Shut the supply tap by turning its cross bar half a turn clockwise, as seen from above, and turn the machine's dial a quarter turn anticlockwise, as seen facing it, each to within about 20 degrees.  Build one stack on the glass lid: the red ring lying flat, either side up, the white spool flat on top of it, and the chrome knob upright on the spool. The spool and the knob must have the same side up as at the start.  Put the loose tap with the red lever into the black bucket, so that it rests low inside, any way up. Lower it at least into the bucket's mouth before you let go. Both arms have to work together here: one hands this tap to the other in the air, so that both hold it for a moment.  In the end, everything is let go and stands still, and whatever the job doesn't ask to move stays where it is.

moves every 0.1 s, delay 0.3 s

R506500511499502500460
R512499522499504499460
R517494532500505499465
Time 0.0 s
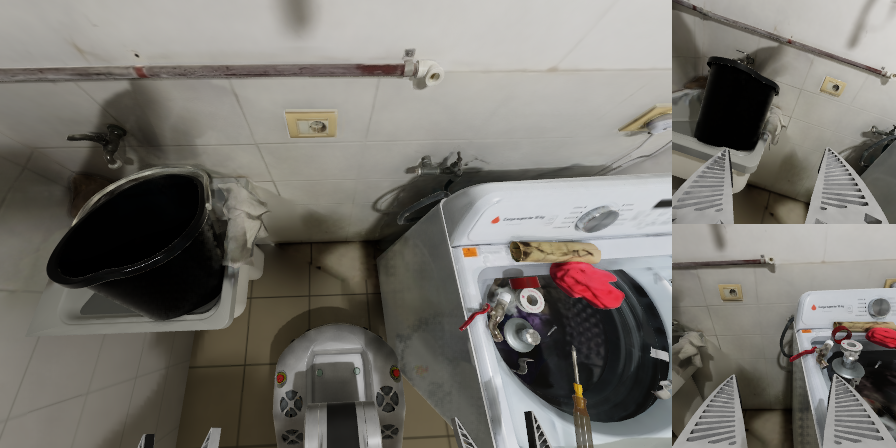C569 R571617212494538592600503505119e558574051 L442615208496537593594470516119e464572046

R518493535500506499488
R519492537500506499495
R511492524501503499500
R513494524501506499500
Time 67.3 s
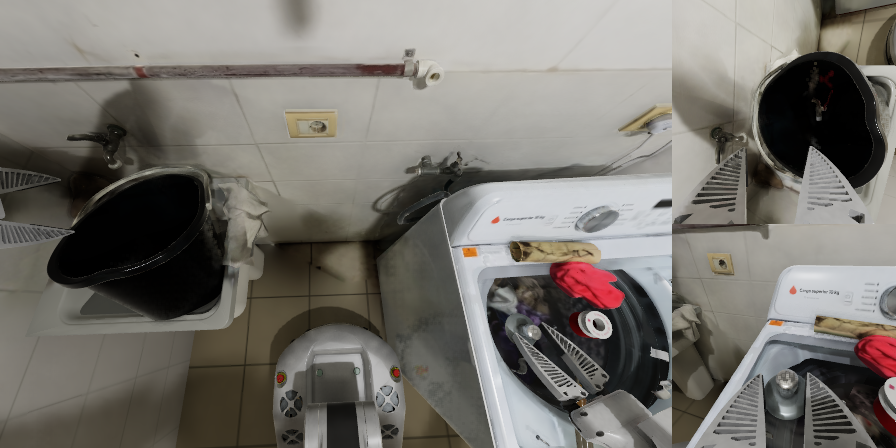C569 R607630243473550582595501531054e608598094 L386588296488588545512546412078e401510171

R502497504501500499495
R502498503500500500492
R502499502500500500492
R500498501500500500492
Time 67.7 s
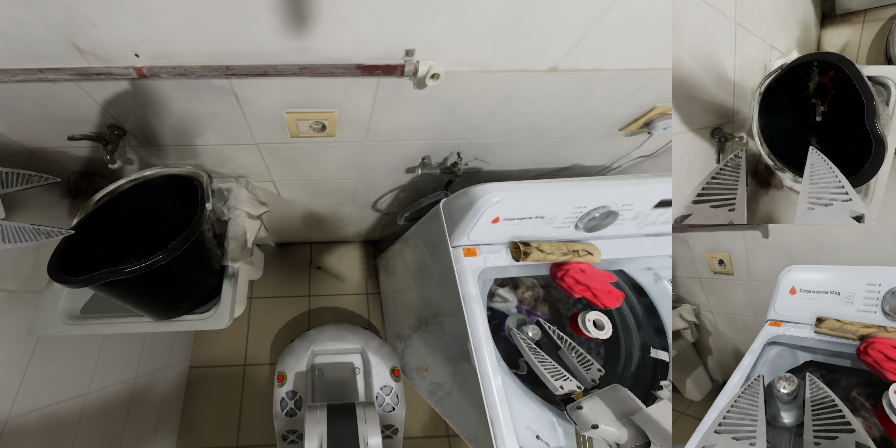C569 R607630245473550582595501531051e608599095 L386588296488588545512546412078e401510171

R500498501500500500492
R500498501500500500492
R500498501501500500492
R500499501501500500492
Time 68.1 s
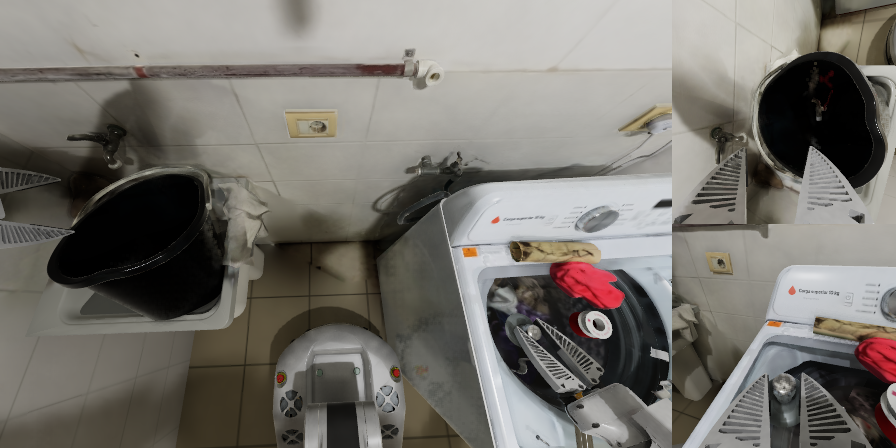C569 R607630245473550582595500531038e609599095 L386588296488588545512546412078e401510171

R501500500500500500492
R501501499500500500495
R500501500500500500495
R500500500500500500506
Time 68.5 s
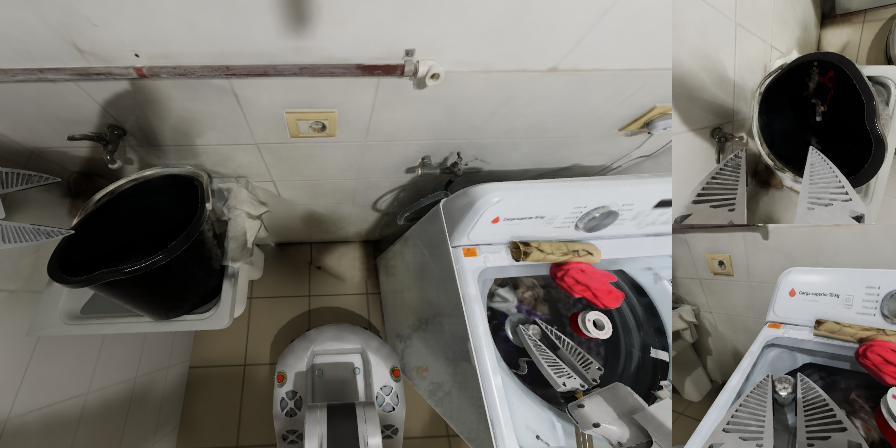C569 R607629246473549583595500531029e609599095 L386588296488588545512546412078e401510171

hold
R500494500
R500487500
R500487500
R500493501
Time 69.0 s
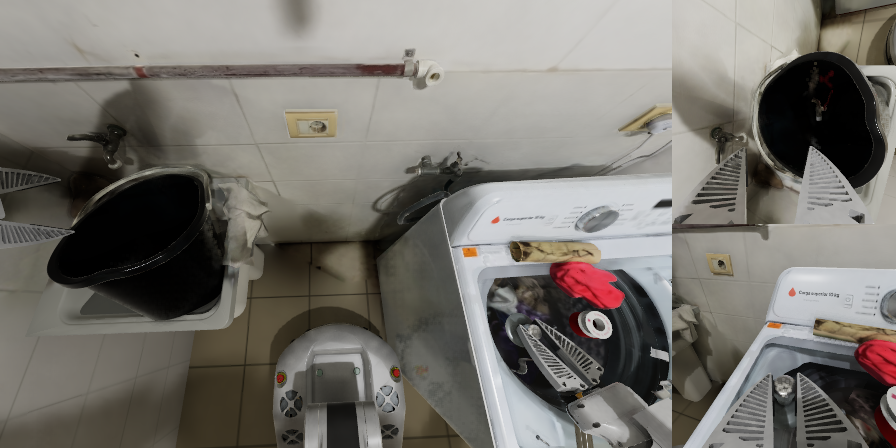C569 R607629246473550583595500531029e609599095 L386588296488588545512546412078e401510171

R500497501
R500497501
R500497501
R500497501
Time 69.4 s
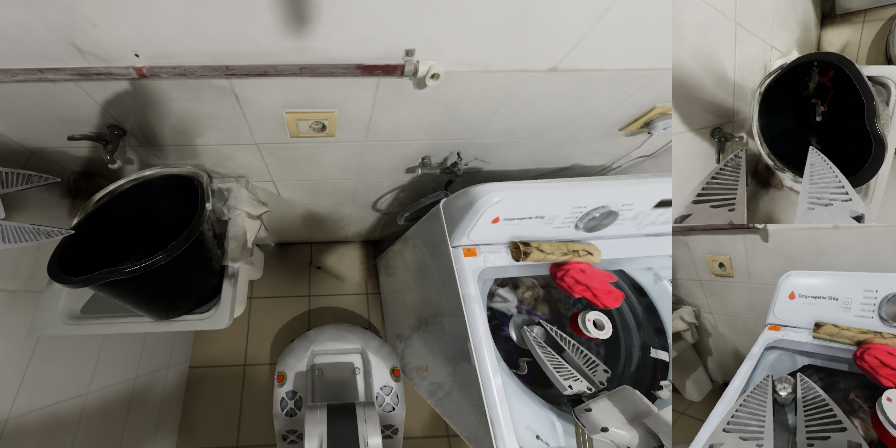C569 R607627245473550582595500531029e609598096 L386588296488588545512546412078e401510171

R500498501
R500498501
hold
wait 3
R506490501
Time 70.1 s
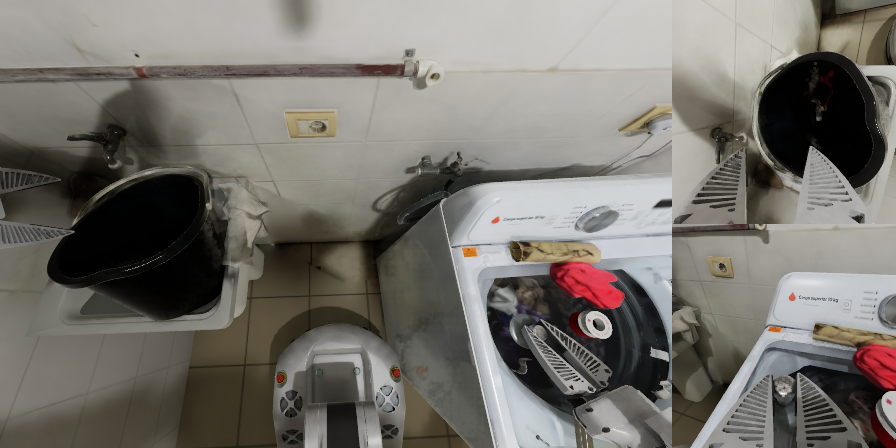C569 R607626245473550583595500531029e610598096 L386588296488588545512546412078e401510171

R512480501
R520473501
R528472501500500500500
R534484502500502500500
R534496503
R535499503500501501500
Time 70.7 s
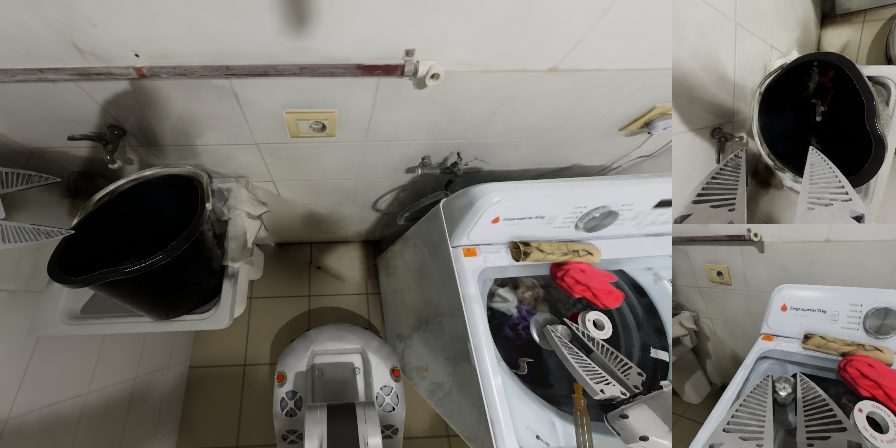C569 R614617246474549583595500530029e614596099 L386588296488588545512546412078e401510171

R524499502
R524500502500502499500
R532501502
R534501503501502499500
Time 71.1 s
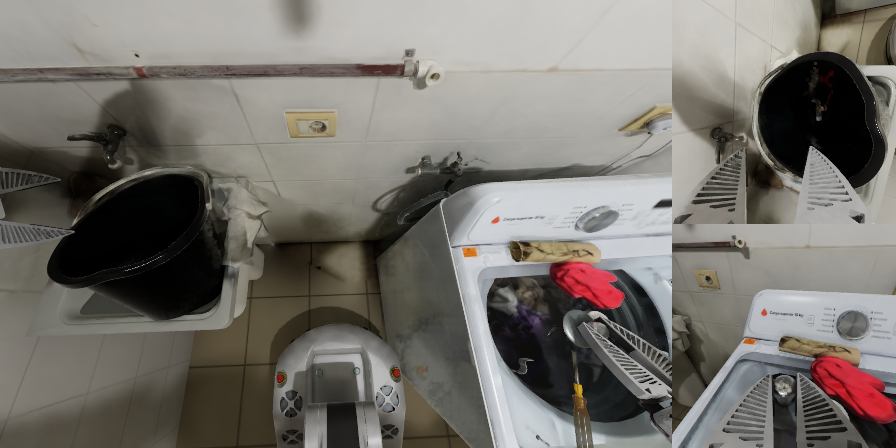C569 R627614247474549583596501529029e618593103 L386588296488588545512546412078e401510171

R526505502
R519509501
R510512501
R502512500
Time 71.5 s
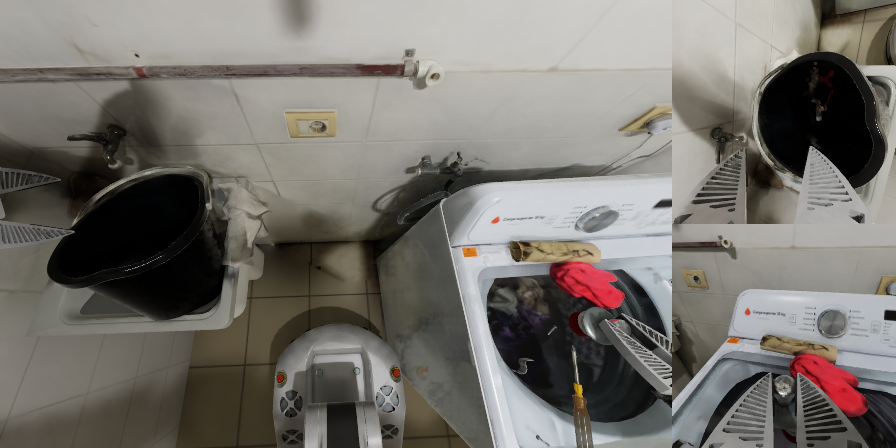C569 R638614248477549584597500526029e620591105 L386588296488588545512546412078e401510171

R499511500
R499512499
R500508499500500500523
R500505499500500500523
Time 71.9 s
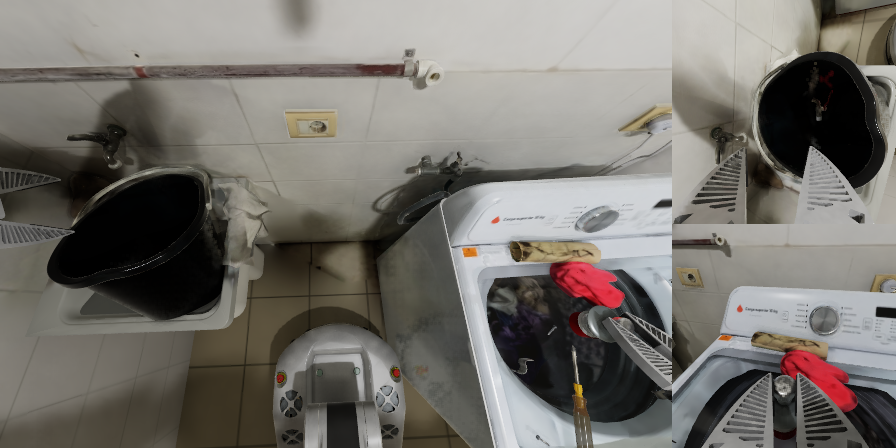C569 R642617249477548585597500526029e620591105 L386588296488588545512546412078e401510171

R500505499499500500513
R500505499
R500505499
R500504499
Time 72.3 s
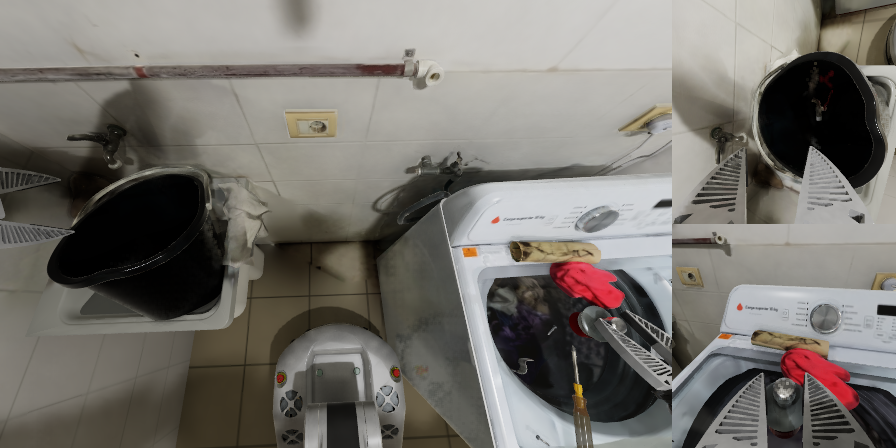C569 R642618249477548585597500526050e620592105 L386588296488588545512546412078e401510171

R500502499
R499489497
R500477494
R502473503499504506540
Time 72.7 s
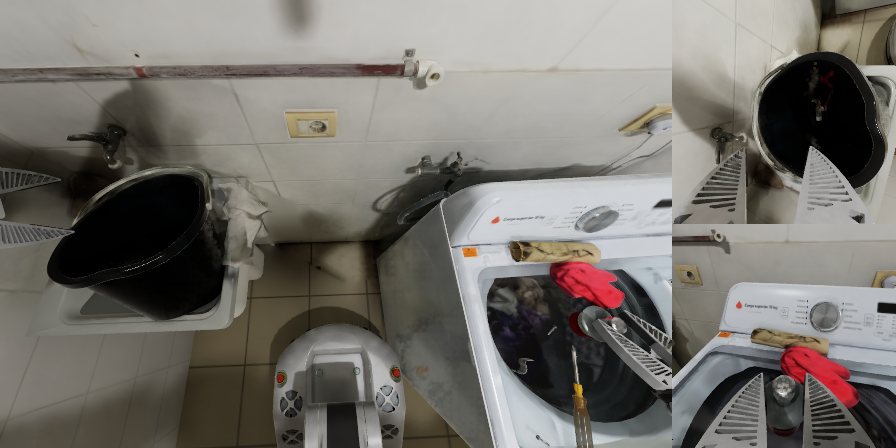C569 R642620249477548585597500526051e620592105 L386588296488588545512546412078e401510171

R504478512498507511540
R510483524499510513520
R513492530498511514500
R510497532498511516500
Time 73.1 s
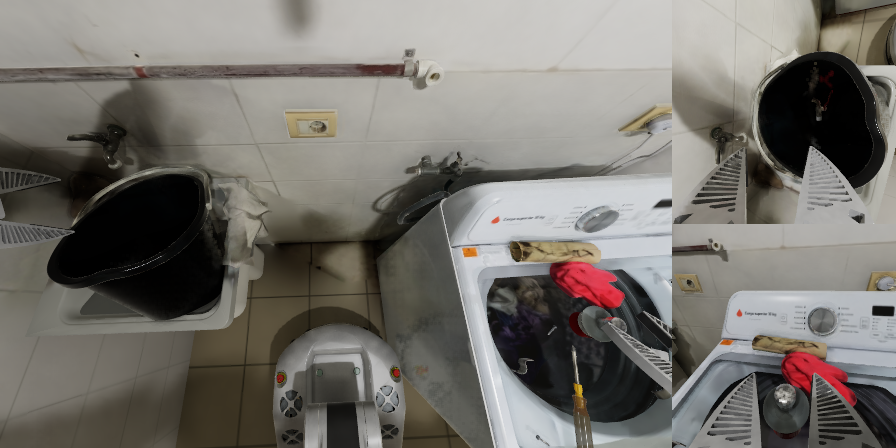C569 R642613249478549584597506522079e621591108 L386588296488588545512546412078e401510171

R512494533499511516500
R511495532498511516500
R511495532498511516500
R509495533499511516500
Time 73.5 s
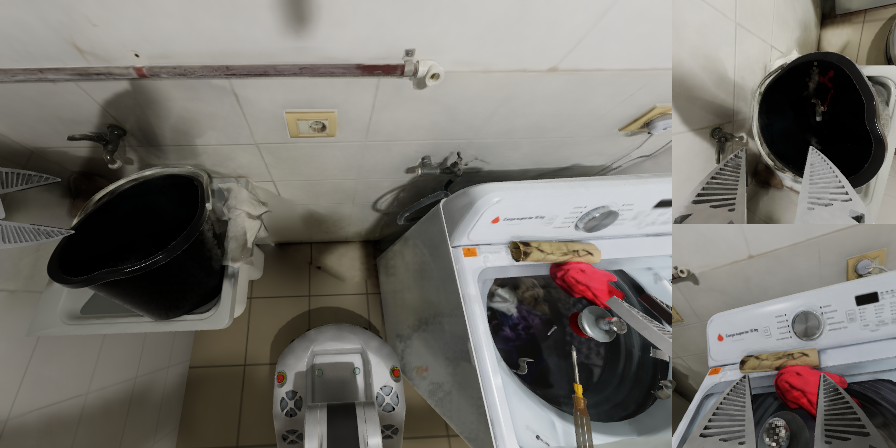C569 R646612260481549585596527506089e621592123 L386588296488588545512546412078e401510171

R509496533499511516500e495492540
R507496533499511516500e497488537
R512496528498511514500
R505495520499506510500
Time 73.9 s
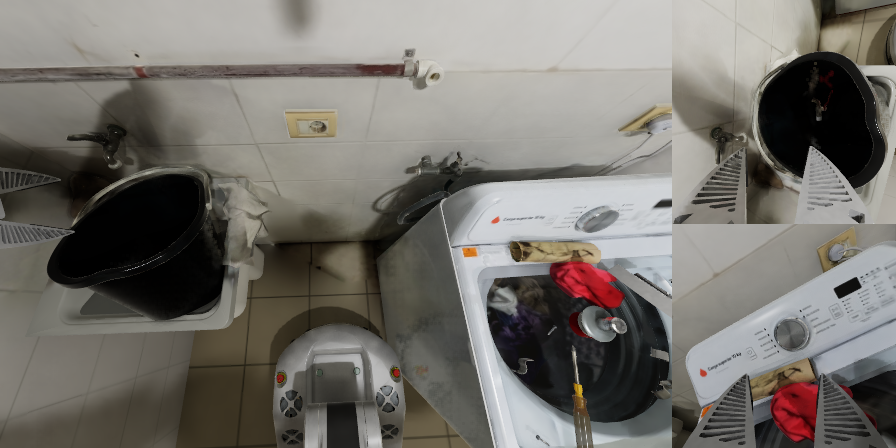C569 R650613272484549586587548490089e618591142 L386588296488588545512546412078e401510171

R501496518500504509500
R503499516499505508500e502491511
R501498515499505508500e503492507
R510498510499505505500
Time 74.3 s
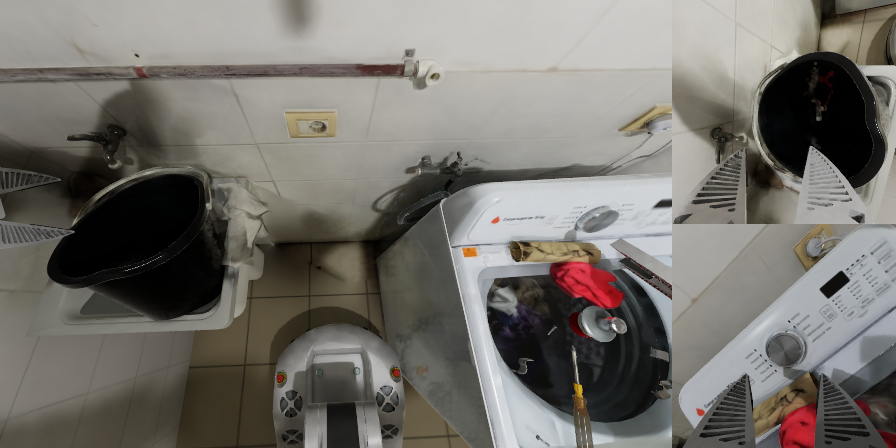C569 R654613282486549586576561478089e617587154 L386588296488588545512546412078e401510171

R506497509500504504500
R503496508500503503500
R501497507501502504500e504496499
R501498506501502504500e506496496
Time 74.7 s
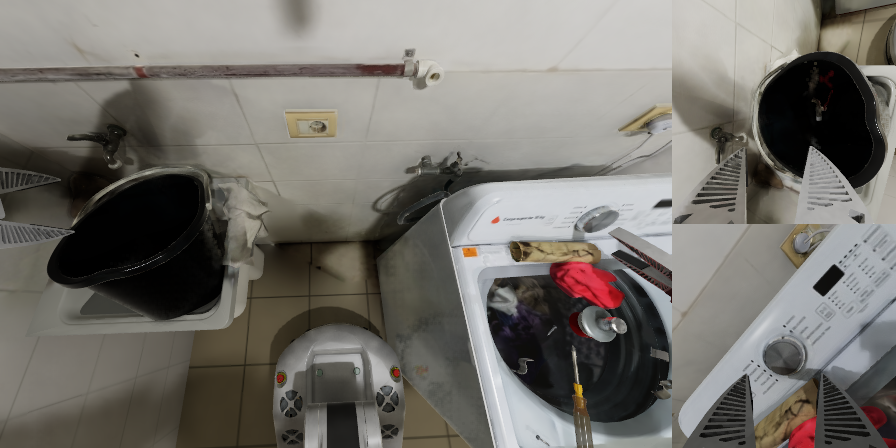C569 R655613287487550586568567472089e617584158 L386588296488588545512546412078e401510171

R509503502499503502500
R505503503498503502500
R503498505500502502500
R499497504e503498497
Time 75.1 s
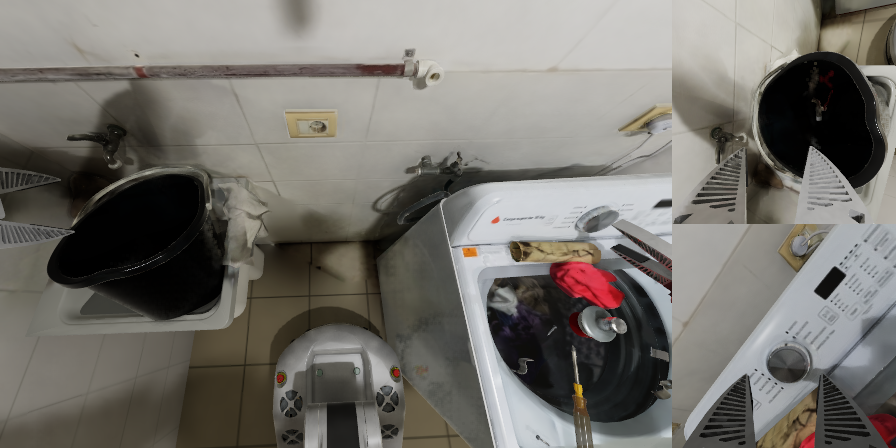C569 R655613290487549586564571470089e617582159 L386588296488588545512546412078e401510171

Re504499495
R503501498
R501503498
R500502499
